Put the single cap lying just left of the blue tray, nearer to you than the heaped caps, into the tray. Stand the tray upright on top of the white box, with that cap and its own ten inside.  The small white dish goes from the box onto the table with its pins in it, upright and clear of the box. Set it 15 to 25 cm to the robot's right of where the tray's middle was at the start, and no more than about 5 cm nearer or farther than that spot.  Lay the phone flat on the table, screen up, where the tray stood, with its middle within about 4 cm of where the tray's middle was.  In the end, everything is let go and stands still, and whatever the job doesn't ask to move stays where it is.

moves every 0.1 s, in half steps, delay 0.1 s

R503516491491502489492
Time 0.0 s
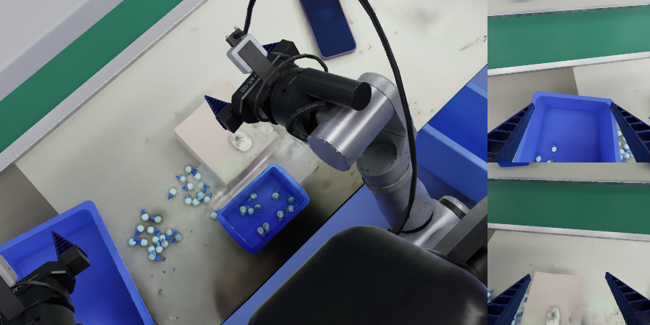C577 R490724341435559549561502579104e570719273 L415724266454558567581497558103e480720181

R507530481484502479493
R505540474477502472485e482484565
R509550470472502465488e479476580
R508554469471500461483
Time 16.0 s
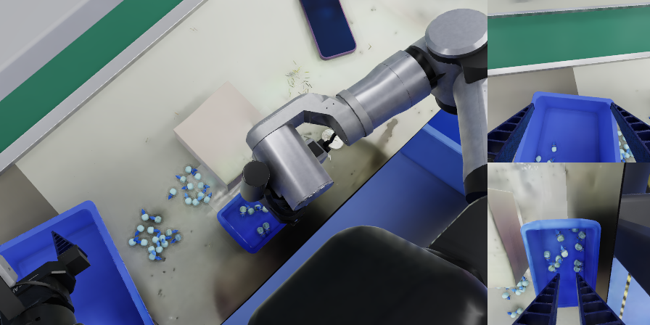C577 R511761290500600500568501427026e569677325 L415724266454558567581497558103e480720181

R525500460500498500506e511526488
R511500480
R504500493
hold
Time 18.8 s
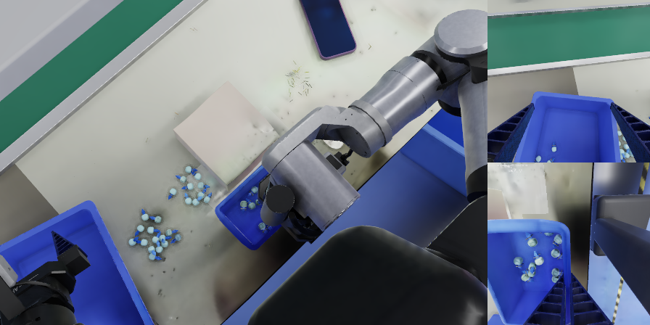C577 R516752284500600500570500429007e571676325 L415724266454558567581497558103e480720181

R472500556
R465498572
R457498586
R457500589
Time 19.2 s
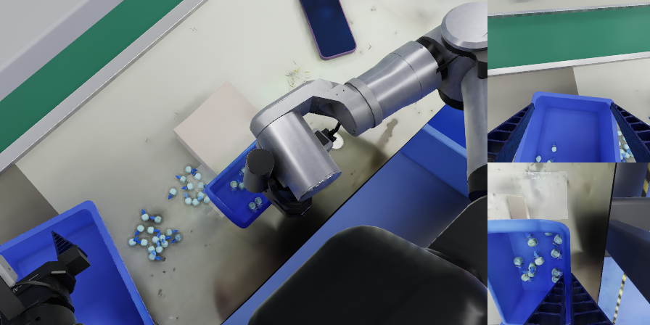C577 R510752297500600500571500429007e571673326 L415724266454558567581497558103e480720181

R455500590
R457498589e480504498
R462498572500500500493e479510496
R472500556
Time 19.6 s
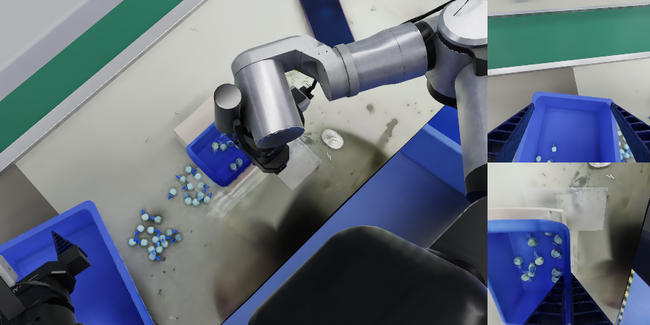C577 R502752312500600500571500429007e568672327 L415724266454558567581497558103e480720181

R482506536
R488510522
R495516509
R497518503
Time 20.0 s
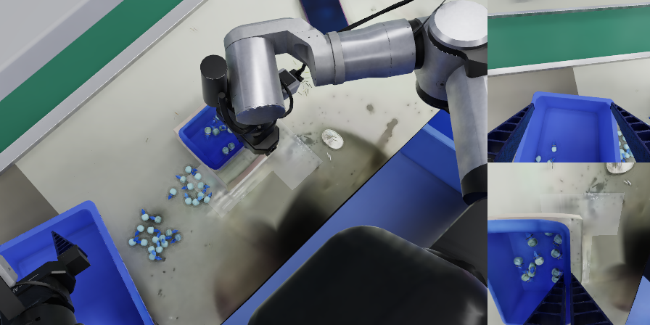C577 R499754319500600500570500429007e566673326 L415724266454558567581497558103e480720181

R500512500500500500523
R500506500500500500523
R500504500500500500516
hold
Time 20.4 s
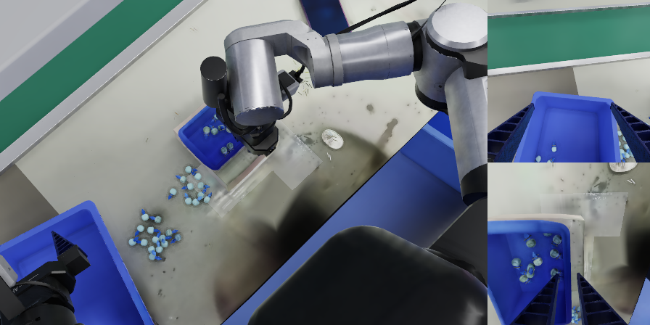C577 R499755318500600500570500429028e566674326 L415724266454558567581497558103e480720181

hold
hold
R500480500
R500458500
R512446528504490501507
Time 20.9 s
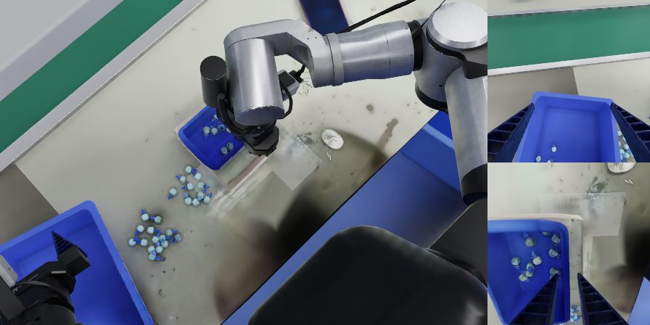C577 R499753318500600500570499429029e566673326 L415724266454558567581497558103e480720181

R527446553507480498507
R546466582511470497514
R555488602513462498511
R563506610511462497517
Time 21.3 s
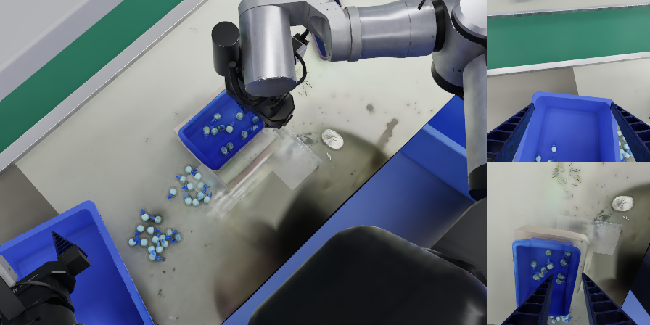C577 R507745334501600507585503448045e572666328 L415724266454558567581497558103e480720181

R565512609511460497512e544496498
R565522606514462497517e541504495
R563530605514462497512
R562540603513460495517
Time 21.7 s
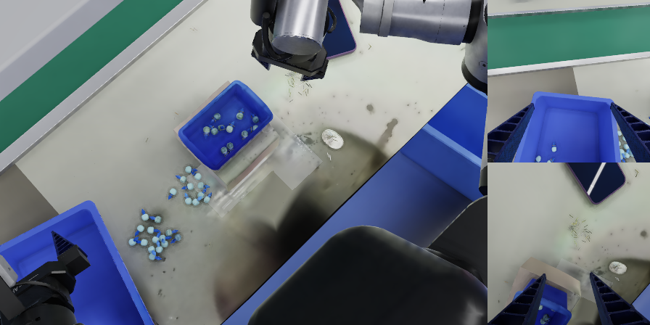C577 R518748353499599515597505474064e580665328 L415724266454558567581497558103e480720181

R563548602513462495512
R563552599511462497517
R565552600513462495512
R559548592511466497516
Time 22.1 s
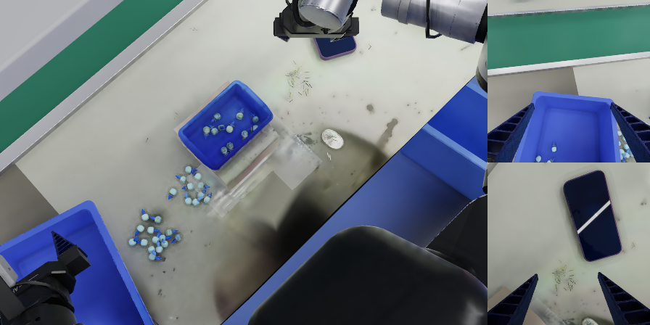C577 R532759378494597525599503511089e583668327 L415724266454558567581497558103e480720181

R553546584511468497510
R541534564508478497509e490532493
R531524543504486498505e489526495
R513510521
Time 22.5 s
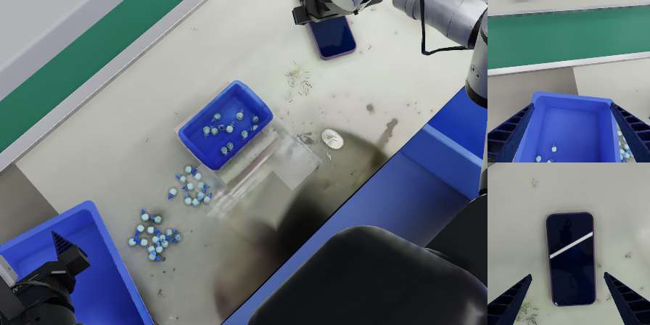C577 R540767391491595529595500531102e582672326 L415724266454558567581497558103e480720181

R506502506
hold
hold
hold
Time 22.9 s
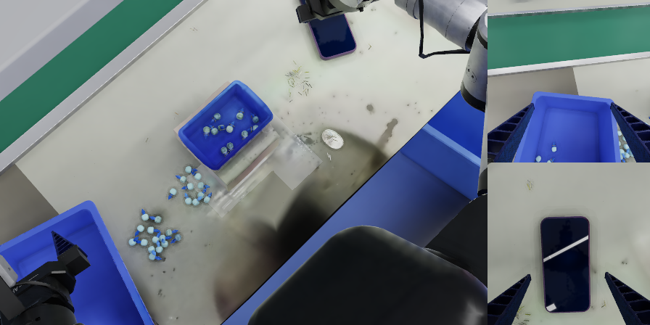C577 R541767392491595529595500531102e580674325 L415724266454558567581497558103e480720181

hold
R496512504496500499500
R494528506490498499500
R496536504493500499500
R503536506
R501528501
